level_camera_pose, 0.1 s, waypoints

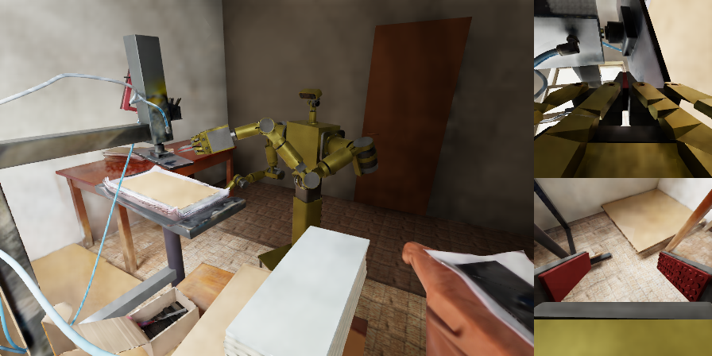R -440 877 1628, -65 66 -38, -51 0 86, 83. L -333 245 996, -96 25 -15, 25 97 2, 0. Base. Camera 774, 0 34 94, 100 0 0
R390719657435566462449500586083 L417561499404525485525597502000 B500500500

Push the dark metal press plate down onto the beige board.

L415562500404525485525597504000
